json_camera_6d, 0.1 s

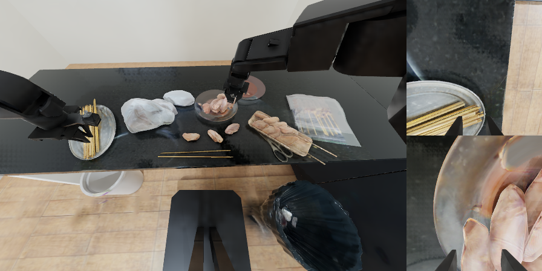R 143 -175 567, 1 49 87, -93 -31 18, 33. L -371 8 362, 0 51 86, 4 86 -51, 17. Base. Camera 478, 0 -50 -87
{"right": {"position": [0.143, -0.175, 0.567], "rotation": [-0.355, 0.818, -0.453, -0.935, -0.308, 0.178], "gripper": 0.033}, "left": {"position": [-0.371, 0.008, 0.362], "rotation": [0.999, -0.036, 0.019, 0.041, 0.859, -0.511], "gripper": 0.017}, "base": [0.000, 0.000, 0.000]}

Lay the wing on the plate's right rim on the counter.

{"right": {"position": [0.143, -0.173, 0.568], "rotation": [-0.356, 0.816, -0.455, -0.934, -0.308, 0.179], "gripper": 0.034}, "left": {"position": [-0.371, 0.008, 0.362], "rotation": [0.999, -0.037, 0.020, 0.042, 0.858, -0.511], "gripper": 0.018}, "base": [0.000, 0.000, -0.001]}
